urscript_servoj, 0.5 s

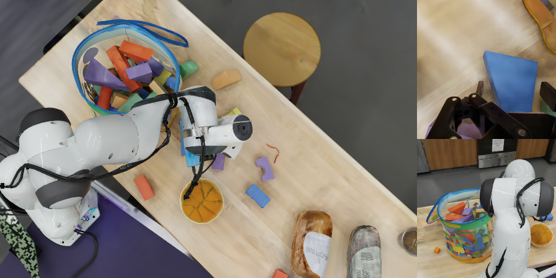R joints -17 12 -21 -125 16 114 -3, 241 379 23, -38 -19 -91, -68 72 13, 83. Camera 421 216 1436, -10 14 -99, 85 53 -1
servoj([-0.2992, 0.2101, -0.3697, -2.1870, 0.2857, 1.9883, -0.0579])
rq_move(17)

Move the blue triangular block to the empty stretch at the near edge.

servoj([-0.2930, 0.2400, -0.3713, -2.1683, 0.2892, 1.9894, -0.0836])
rq_move(133)
